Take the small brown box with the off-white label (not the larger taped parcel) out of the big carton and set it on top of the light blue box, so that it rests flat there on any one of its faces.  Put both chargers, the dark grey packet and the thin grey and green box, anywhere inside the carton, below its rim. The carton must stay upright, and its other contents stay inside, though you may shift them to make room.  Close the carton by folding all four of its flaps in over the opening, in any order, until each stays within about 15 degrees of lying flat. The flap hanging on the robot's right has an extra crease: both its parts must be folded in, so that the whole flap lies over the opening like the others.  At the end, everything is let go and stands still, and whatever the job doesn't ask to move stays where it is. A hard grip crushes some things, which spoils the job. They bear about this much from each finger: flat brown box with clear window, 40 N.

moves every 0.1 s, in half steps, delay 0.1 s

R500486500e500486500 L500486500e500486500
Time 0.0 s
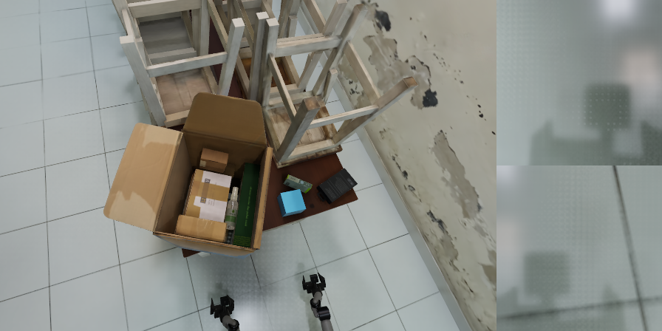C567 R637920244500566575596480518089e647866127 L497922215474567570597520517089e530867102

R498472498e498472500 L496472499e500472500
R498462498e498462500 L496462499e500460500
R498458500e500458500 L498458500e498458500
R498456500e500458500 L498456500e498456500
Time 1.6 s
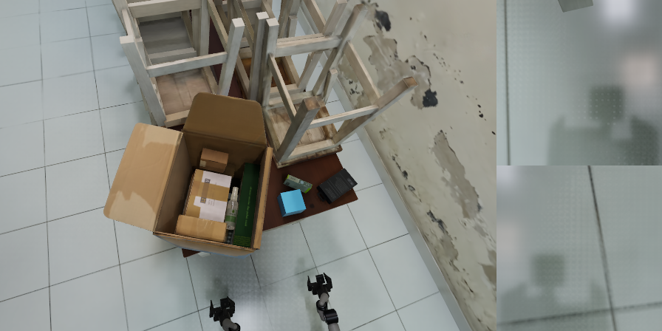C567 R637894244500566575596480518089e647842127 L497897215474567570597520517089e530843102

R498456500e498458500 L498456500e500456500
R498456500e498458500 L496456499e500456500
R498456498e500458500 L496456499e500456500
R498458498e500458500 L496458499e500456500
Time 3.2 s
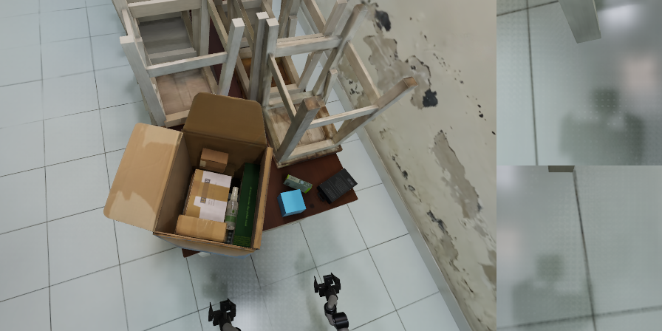C567 R637866244500566575596480518089e647814127 L497868215474567570597520517089e530815102

R500458500e500458500 L498456500e500456500
R498458500e500458500 L498456500e498456500
R498458498e498458500 L498458500e500456500
R498456500e498458500 L496456499e500456500
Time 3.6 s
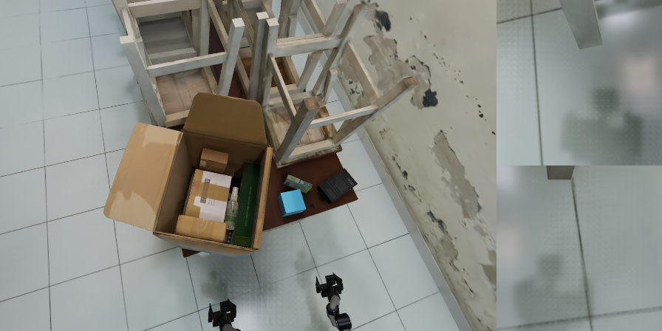C567 R637859244500566575596480518089e647807127 L497862215474567570597520517089e530808102

R498456500e498458500 L498456500e500456500
R498456500e500458500 L496458499e500456500
R498458498e500458500 L496458499e500456500
R498458498e498458500 L498458500e500456500
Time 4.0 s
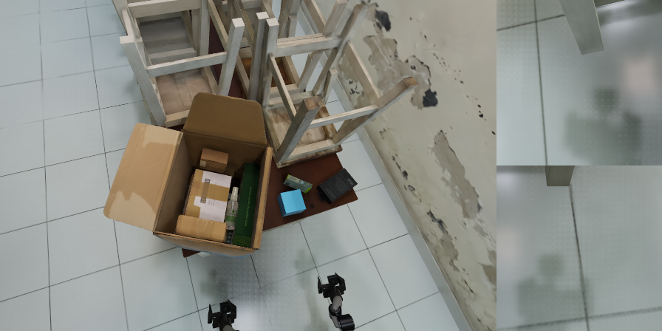C567 R637852244500566575596480518089e647800127 L497855215474567570597520517089e530801102

R498458498e498458500 L498456500e498456500
R498456500e500458500 L498456500e498456500
R498456500e500458500 L498456500e500456500
R498458500e500458500 L498456500e500456500
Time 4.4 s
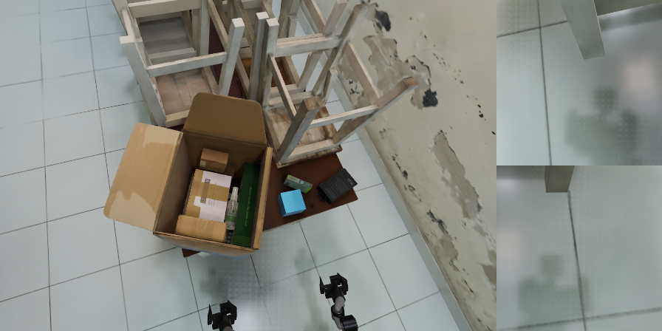C567 R637845244500566575596480518089e647793127 L497848215474567570597520517089e530794102

R498458498e498458500 L498456500e500456500
R498456498e498458500 L498458500e500456500
R498456500e500458500 L498458500e500456500
R498458500e500458500 L498456500e500458500
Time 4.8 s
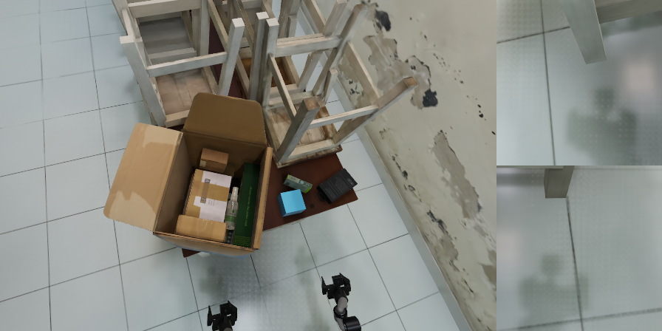C567 R637838244500566575596480518089e647786127 L497840215474567570597520517089e530787102

R498458500e500458500 L498456500e500456500
R498458498e498458500 L498458500e500456500
R498456498e498458500 L498456500e500456500
R498456500e500458500 L500456500e500456500
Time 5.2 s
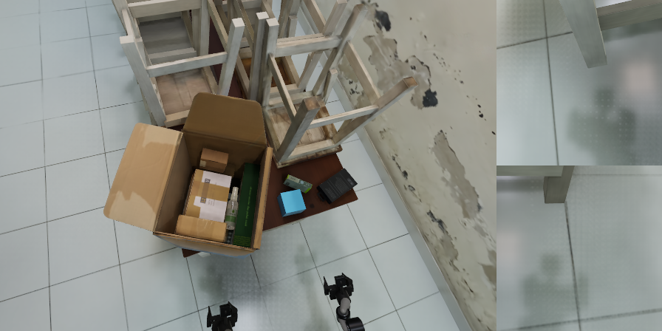C567 R637831244500566575596480518089e647779127 L497834215474567570597520517089e530780102

R498458500e500458500 L498456500e500456500
R498458500e498458500 L498458500e500456500
R498456498e498458500 L500458500e500456500
R498456498e500458500 L498456500e500456500
